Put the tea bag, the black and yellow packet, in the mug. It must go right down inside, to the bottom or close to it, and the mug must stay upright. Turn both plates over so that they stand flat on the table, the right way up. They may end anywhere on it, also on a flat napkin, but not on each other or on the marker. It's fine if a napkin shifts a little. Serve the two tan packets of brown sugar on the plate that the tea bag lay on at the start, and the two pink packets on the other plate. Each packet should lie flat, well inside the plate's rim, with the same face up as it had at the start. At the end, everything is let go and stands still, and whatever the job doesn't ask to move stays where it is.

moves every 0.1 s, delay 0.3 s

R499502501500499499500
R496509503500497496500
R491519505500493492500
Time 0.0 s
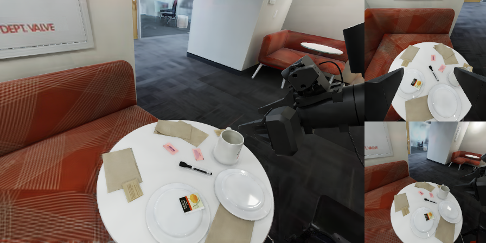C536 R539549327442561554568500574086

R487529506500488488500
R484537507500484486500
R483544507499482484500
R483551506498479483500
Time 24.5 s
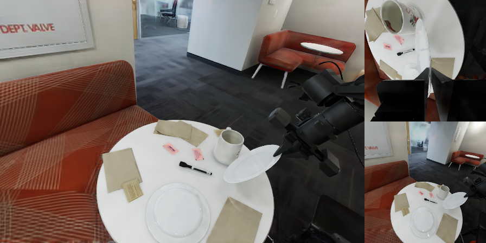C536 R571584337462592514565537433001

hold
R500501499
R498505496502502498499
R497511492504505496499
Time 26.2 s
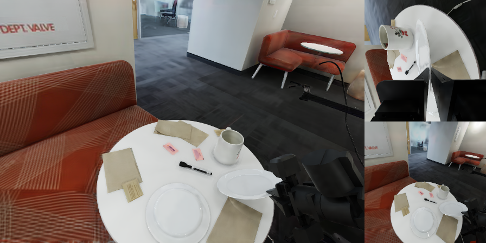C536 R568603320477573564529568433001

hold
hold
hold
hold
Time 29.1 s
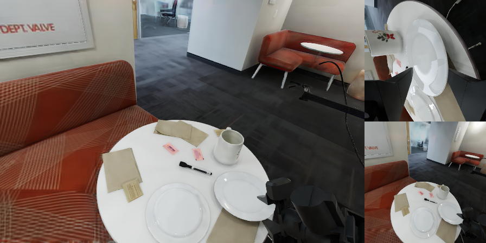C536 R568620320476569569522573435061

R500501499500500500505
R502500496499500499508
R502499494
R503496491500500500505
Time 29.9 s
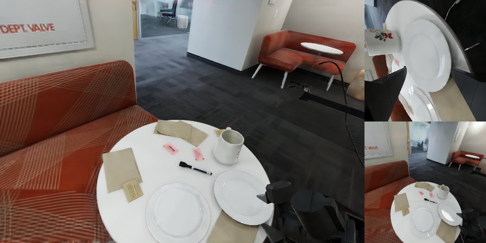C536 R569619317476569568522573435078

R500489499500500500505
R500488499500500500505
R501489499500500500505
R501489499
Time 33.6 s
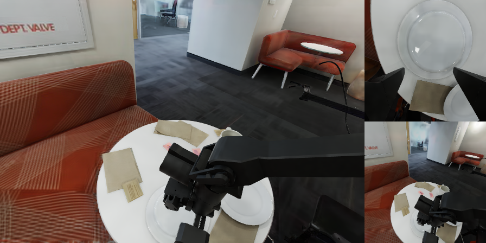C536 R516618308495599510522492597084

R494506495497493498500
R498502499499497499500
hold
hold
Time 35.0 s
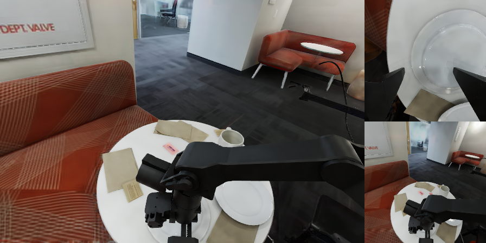C536 R511623305501600502503498600084

R499504500
R499504500
R499505500
R499505500
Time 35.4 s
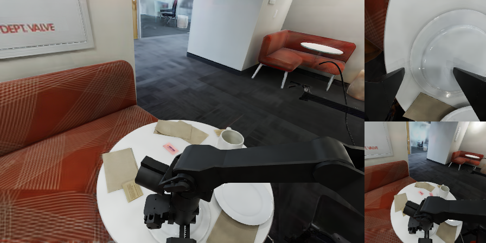C536 R511625305501600502503498600084

R499504500
R500504500
R500504500
R500505500
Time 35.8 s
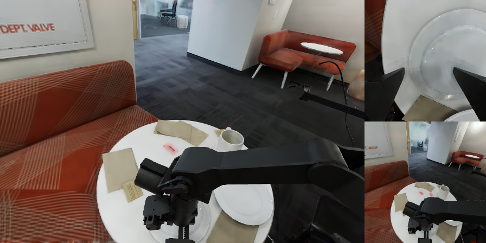C536 R510627305501600502503498600084

R500504500
R500502500
hold
hold
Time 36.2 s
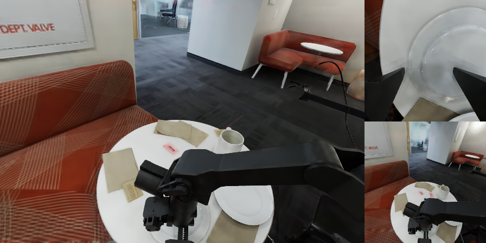C536 R510628305501600502503498600084

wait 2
R500501494
R499501488
R498501484
R499500484
R499500484
R499500484
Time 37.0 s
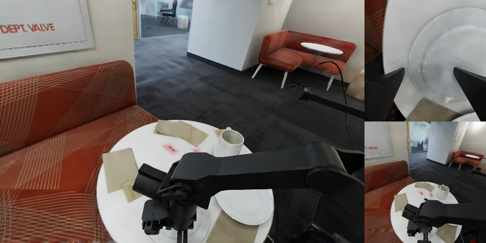C536 R509628302501600503503497600085

R499501484
R499501485
R500500490
R499500491
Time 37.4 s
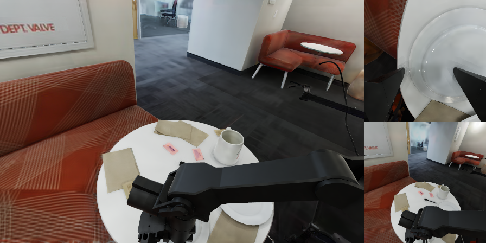C536 R509628296501600503503497600085

R500501491
R499500489
R500502490503500500500
R500503492507500500500
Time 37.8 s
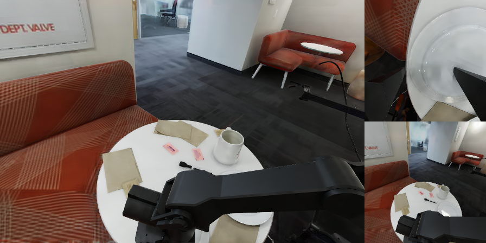C536 R508628293501600503504497600085

R500505493509500499500
R500503495506500499500
R500503496506500500500
R500504496507500499500
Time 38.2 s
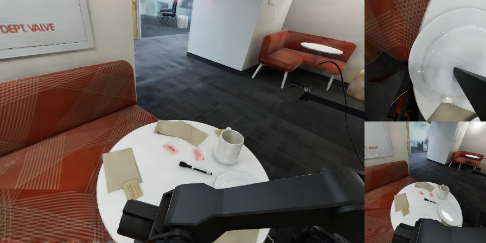C536 R508629289501599511503489599085

R500504496508500499500
R500503496508500500500
R501503497507500500500
R500503496507500500500
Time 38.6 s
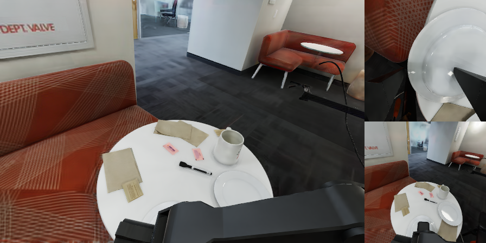C536 R507630288501598521503479598085

R500504496507500499500
R500504496508500499500
R500504497508500500500
R500503496507500500500
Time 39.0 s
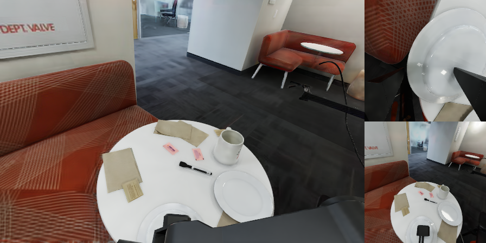C536 R507631287501595531503469595085

R501500499505500499500
R500497501503500500500
R500498501
hold
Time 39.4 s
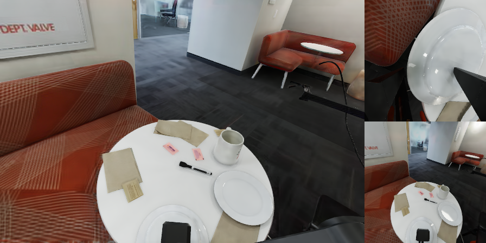C536 R507632286502591540503460591085

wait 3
R500499504
R499499508
R499500506
R500500502500500500484
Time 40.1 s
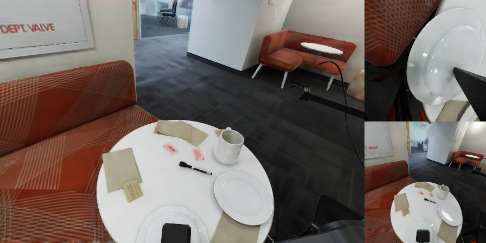C536 R507632286502591541503459591085

R499500499500500500484
R500499500500500500494
hold
R501502499
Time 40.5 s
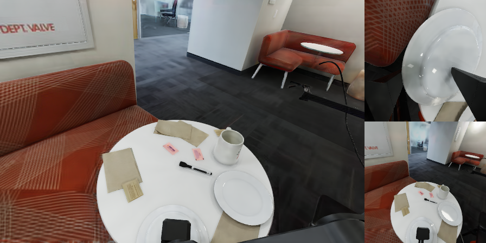C536 R507631288501591542503458591070

hold
hold
R500498498500500500490
R500495497500500500490
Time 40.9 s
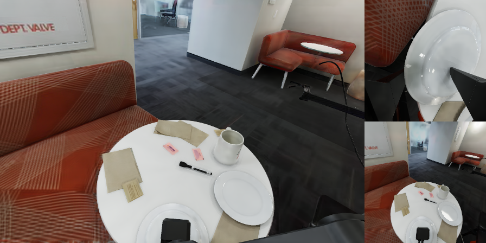C536 R507631288501591542503458591071

R500492497500500500484
R500492496500500500490
R499490496500500500486
R500491496500500500489
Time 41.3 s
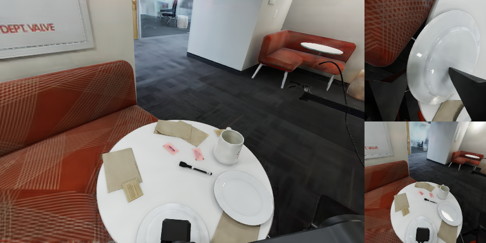C536 R507630288502591542503458591061

R499488497500500500460
R500488498499500500460
R500492499499500500460
R500499499499500500460
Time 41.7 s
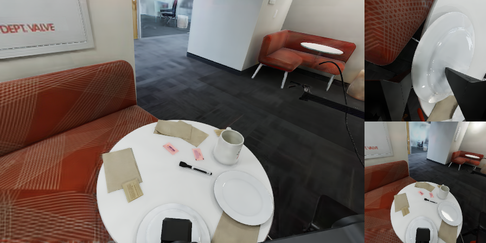C536 R507626286502590543503457590044

R500501500500500500461
R500501499500500500461
hold
R500502499
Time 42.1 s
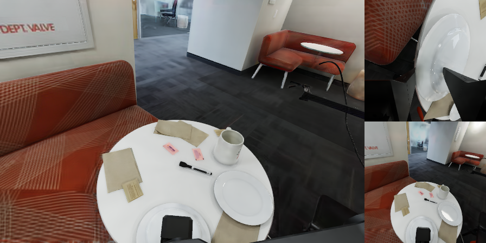C536 R507623286501590543503457590039

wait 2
R499496501
R496482507
R492464515
R492446522500500500464
R497437526500500500471
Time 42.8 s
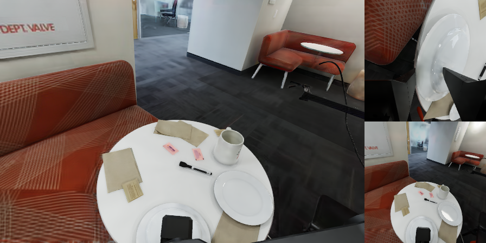C536 R506621287502591542503458591036

R502435526500500500478
R507439523500500501483
R510450518500500501491
R508469511
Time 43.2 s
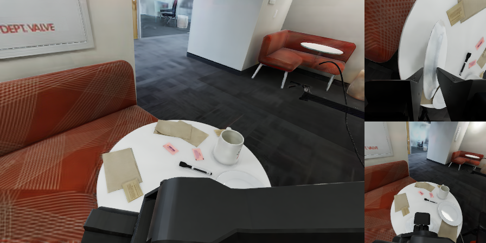C536 R505598297503591541503458591009

R503486505
R500494502
R500497501
R500497501
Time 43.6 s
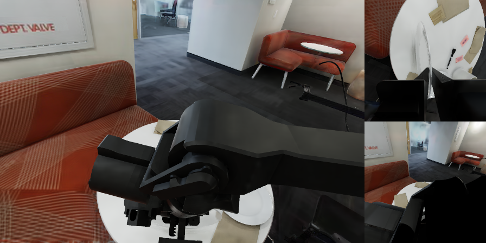C536 R507586301502592540504460592001

R500497501
R499497501
R500498500
hold
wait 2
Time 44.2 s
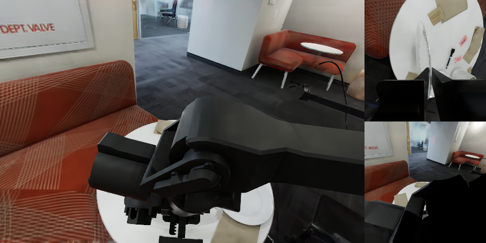C536 R507585301502592540504460591001

hold
R499500502500502502499
R500501506498509509499
R500502511495518517499
R501502516492525523499
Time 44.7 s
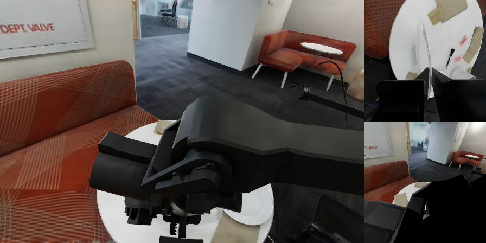C536 R507585301502591540504460591001

R502501517490528527499
R504500518490528527499
R504499516490525525499
R504499512492520520499
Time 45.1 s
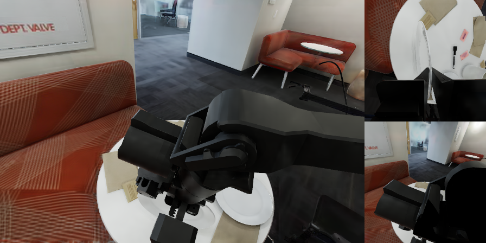C536 R508585307486593534542474587001

R503499507494513513499
R501500502498505505499
hold
hold
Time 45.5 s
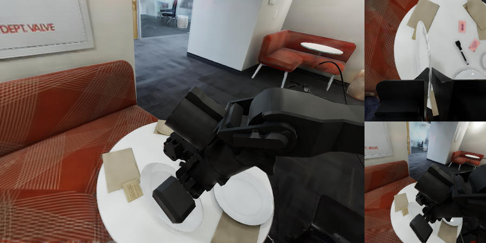C536 R509585313469590531570499572001

hold
hold
hold
R500501501499502501499
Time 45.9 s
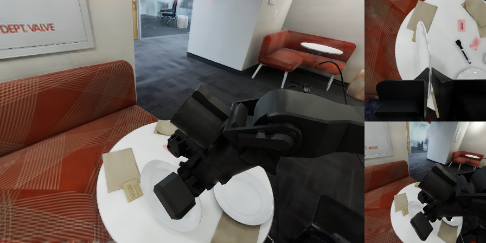C536 R509585313469590531570500571001

R501506503496506504499
R503512508493511509499
R505518511490517513499
R507521513487521516499
R509523514485524518499
R513524514484525520499
R516525512483525521499
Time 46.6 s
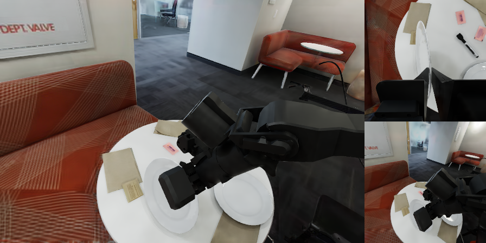C536 R511591317461588528582519553001

R519522510482525521499
R521520508482524521499
R521518505483521519499
R520514502485518517499
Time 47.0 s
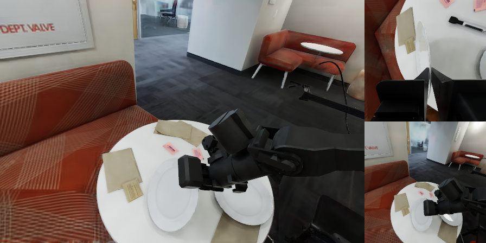C536 R518601322447581526585551515001

R517510500487514514499
R514507499491511511499
R509504499494506507499
R503502499497502503499
